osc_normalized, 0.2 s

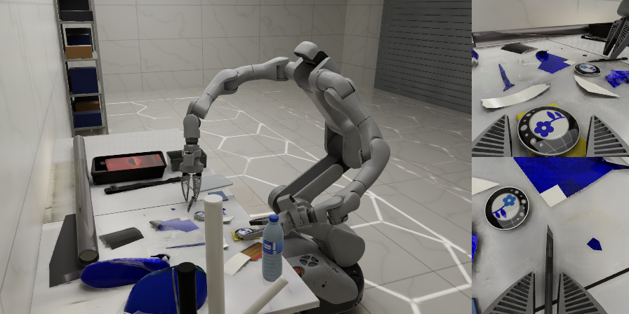R 596 59 29, 12 30 -95, 92 -39 0, 30. L 454 400 29, 76 -53 -38, -57 -82 0, 99. Camera 976 1689 831, -32 -88 -34, -94 34 0

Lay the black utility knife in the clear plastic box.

[0.008, 0.007, -0.011, 0.000, 0.000, 0.000, 0.51, 0.002, -0.001, 0.076, 0.000, 0.000, 0.000, -0.68]
